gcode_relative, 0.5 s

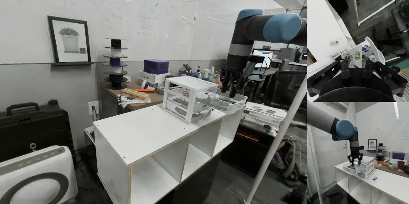R 544 -110 468, 2 -7 -100, -89 45 -5, 47. Camera 266 533 653, 71 -59 -39, -61 -79 8

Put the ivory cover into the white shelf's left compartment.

G91 G1 X-0.2 Y-0.3 Z-14.6 A-0.2 B0.1 C0.0 S47.4
